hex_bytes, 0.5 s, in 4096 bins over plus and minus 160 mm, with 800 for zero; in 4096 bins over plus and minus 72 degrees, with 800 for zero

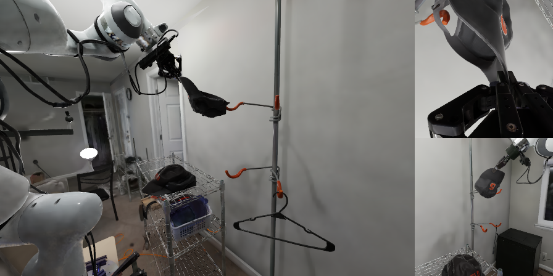R -118 -172 718, 48 61 63, -87 41 26, 7. Camera 444, -1 15 99, 100 4 0

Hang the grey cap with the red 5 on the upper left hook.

8097FB7FB8017FC7FFFED
